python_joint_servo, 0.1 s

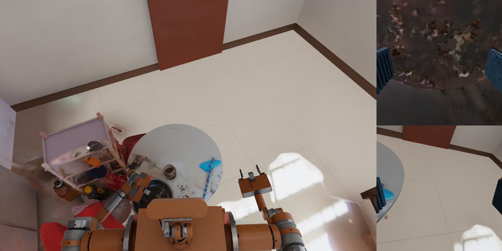R joints 70 -69 -85 -119 14 29 -9, 391 -382 258, 94 2 -35, 13 -95 29, 88. L joints -93 -80 129 -105 -19 102 72, 326 263 52, -12 -9 -99, -90 42 7, 77. Camera -81 -42 1470, 55 1 -83, -3 -100 -2
right.servo_j([1.219, -1.210, -1.478, -2.071, 0.236, 0.514, -0.162])
right.gripper.move(0.088)
left.servo_j([-1.630, -1.396, 2.256, -1.829, -0.332, 1.788, 1.254])
left.gripper.move(0.077)

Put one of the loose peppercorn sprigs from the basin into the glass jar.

left.servo_j([-1.625, -1.395, 2.257, -1.821, -0.328, 1.777, 1.257])
left.gripper.move(0.035)
